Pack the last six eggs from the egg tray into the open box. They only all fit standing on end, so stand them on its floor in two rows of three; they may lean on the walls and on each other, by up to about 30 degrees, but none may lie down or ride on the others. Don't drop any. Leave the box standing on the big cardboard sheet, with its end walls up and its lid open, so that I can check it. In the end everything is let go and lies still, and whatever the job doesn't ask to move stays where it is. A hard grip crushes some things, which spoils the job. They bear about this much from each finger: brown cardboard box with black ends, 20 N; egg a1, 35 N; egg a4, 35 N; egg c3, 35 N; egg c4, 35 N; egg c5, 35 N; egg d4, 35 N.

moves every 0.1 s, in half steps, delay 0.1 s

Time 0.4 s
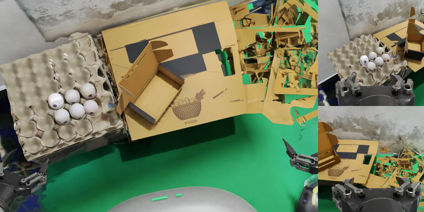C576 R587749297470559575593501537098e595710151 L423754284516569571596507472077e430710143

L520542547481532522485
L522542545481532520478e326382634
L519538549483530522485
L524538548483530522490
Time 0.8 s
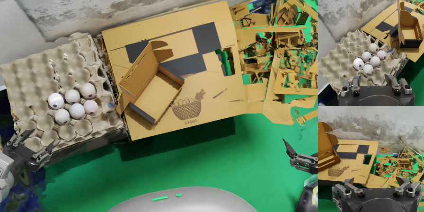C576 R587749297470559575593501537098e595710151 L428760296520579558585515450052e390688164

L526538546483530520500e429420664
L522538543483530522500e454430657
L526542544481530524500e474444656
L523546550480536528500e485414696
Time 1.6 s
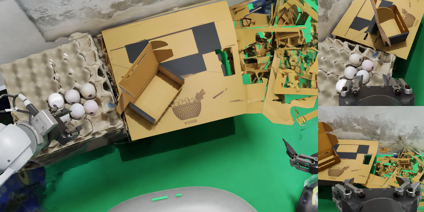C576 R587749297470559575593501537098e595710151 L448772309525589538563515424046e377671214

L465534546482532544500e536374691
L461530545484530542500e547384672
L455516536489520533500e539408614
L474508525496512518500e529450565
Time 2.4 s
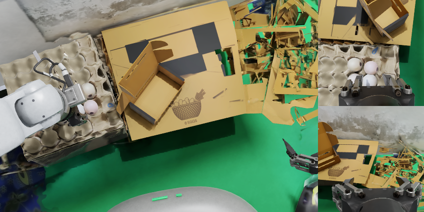C576 R587749297470559575593501537098e595710151 L449779316510597522540517410046e386654247

L503504510499506506500
L503506506497506504500
L505506507497506504500e528474534
L505506507e533466537
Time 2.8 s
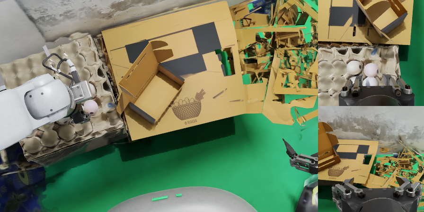C576 R587749297470559575593501537098e595710151 L451780318508598520535516408046e391649254

L499502506
L494500501
L498500502
hold
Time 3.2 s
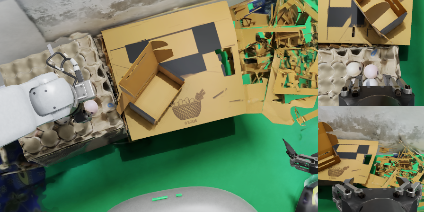C576 R587749297470559575593501537098e595710151 L451780318507598520534516407046e396645260

hold
L501522506498498518500
L503540508498496532500
L516530504499500520500
L497526504499500508500
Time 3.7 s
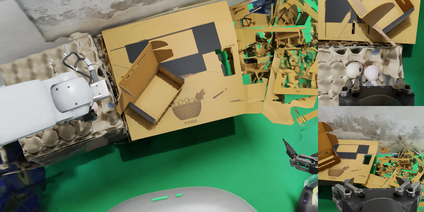C576 R587749297470559575593501537098e595710151 L452785319495598519534520408046e403646267

L489528507e535492527
L496526501e542484530
L491518505
L493516505
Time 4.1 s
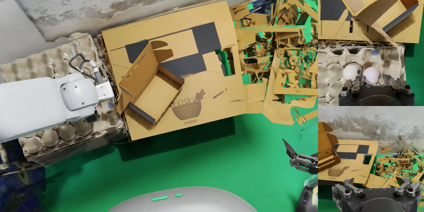C576 R587749297470559575593501537098e595710151 L451790320493598519534520408046e411644273

L498516502e532492519
L500512500e539482522
L494508503
L494510503
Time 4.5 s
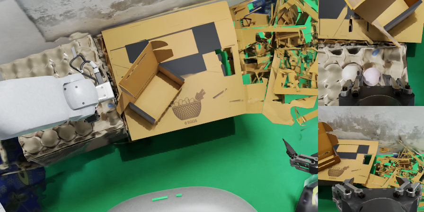C576 R587749297470559575593501537098e595710151 L451793321493598518534520408046e416642276

L498512502e534490517
L500512500e543484522
L495504503501502504494
L494502501502500502494
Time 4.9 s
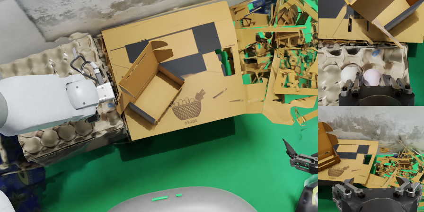C576 R587749297470559575593501537098e595710151 L451795321493598519534520408045e421641278

L498500500500500500488
L498500500500500500488e515492506
L498500500500500500488e515492506
L498500500500500502494
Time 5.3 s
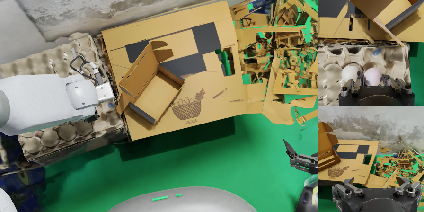C576 R587749297470559575593501537098e595710151 L451795321492598519534521408040e422640279

L498500500500500500494
L498500500500500500494
L500502500500500500504
hold
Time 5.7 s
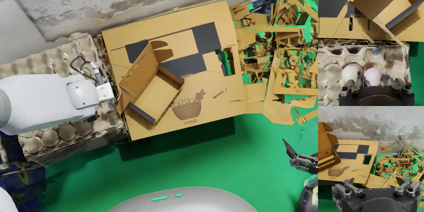C576 R587749297470559575593501537098e595710151 L451795321492598519533521408040e423640279

hold
hold
hold
L498484500
L498470500
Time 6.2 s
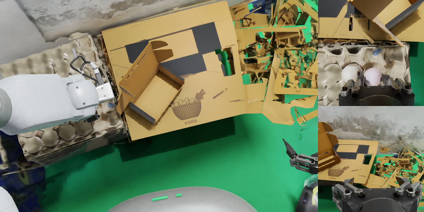C576 R587749297470559575593501537098e595710151 L451794321492598519533521408040e423639279

L502450498
L505440495e510440487
L505442497498484498500e512446487
L505448497500470498500
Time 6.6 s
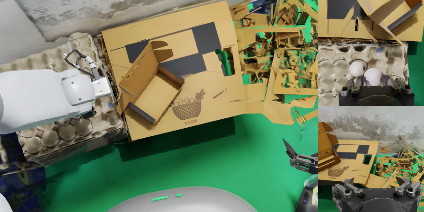C576 R587749297470559575593501537098e595710151 L449784322491598519537521409040e423631277

L511456491502464498500
L520458485502464498500e513466492
L530470474500464498500e528468500
L533480468502466498500
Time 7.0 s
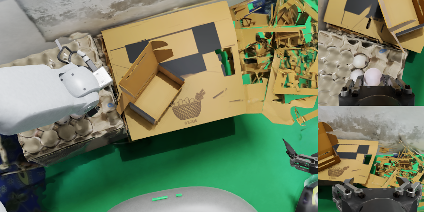C576 R587749297470559575593501537098e595710151 L451776319487598517560522423040e424624274

L536492461500466498500
L542494459501466496500e521494507
L541498463503464496500e521496509
L536498459500464498500
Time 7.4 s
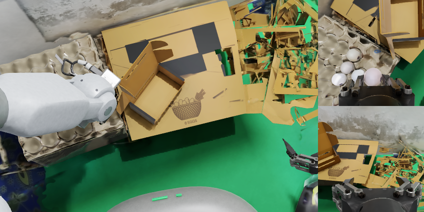C576 R587749297470559575593501537098e595710151 L456774312483598514580522444040e427622275

L538500461500466498500
L542502461502466498500
L543504464501466496500e475542507
L547506466501466496500e461558505
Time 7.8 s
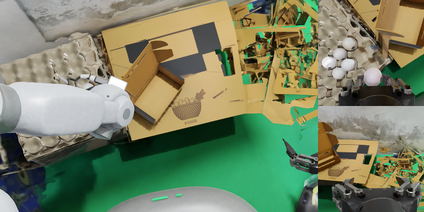C576 R587749297470559575593501537098e595710151 L462774305480597511592523468040e429625277

L552506477501462496500
L559504484501464496500
L556504506503464496500e443620500
L555508510503462494500e440644494
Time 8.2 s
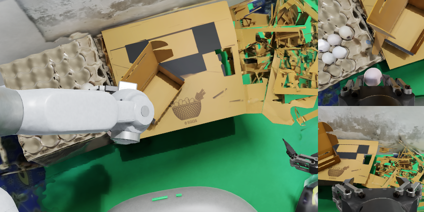C576 R587749297470559575593501537098e595710151 L471775300477597505597523498040e423641279

L556508520503460494500
L553506523503462494500
L548504531503462496500e506590499
L546506533503462496500e514582500
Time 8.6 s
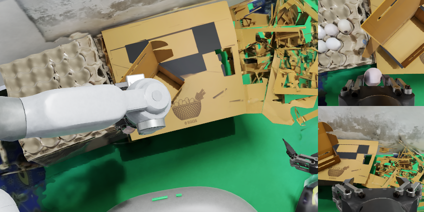C576 R587749297470559575593501537098e595710151 L480777304478597500594521526040e419662278

L544506534503460494500
L539504538503460496500
L537504539502462498500e530554502
L537504539503462496500e530556500
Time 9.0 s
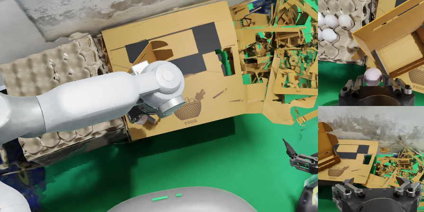C576 R587749297470559575593501537098e595710151 L486778310479598496585520549040e423673279

L532504535503464496500
L526502532502470498500
L523502525500476498500e523536497
L514500516500486498500e509538491
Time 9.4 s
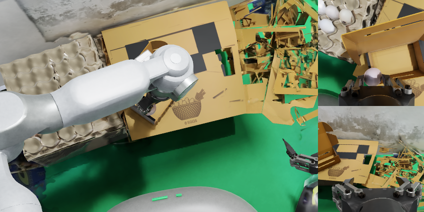C576 R587749297470559575593501537098e595710151 L492779316481598493571518568040e429681280

L513502510501488496500
L514500514500488498500
L512500514500488498500
L513500512500488498500
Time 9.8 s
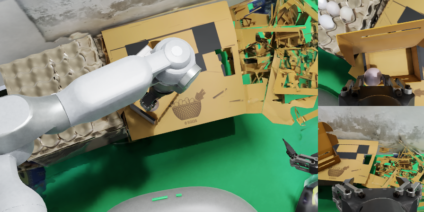C576 R587749297470559575593501537098e595710151 L494779319483598492565518574040e431685279

L511500512502490498500
L513498510502490498500
L511498510500490498500
L509500509500494498500
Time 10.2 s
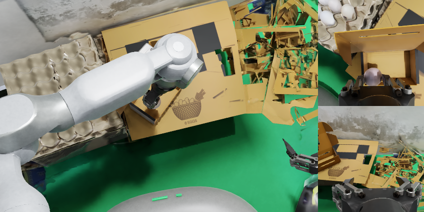C576 R587749297470559575593501537098e595710151 L495780320483598491559517579040e433686280

L505500505
L506498501
L506498501
L506498503
L506498501
L504498501
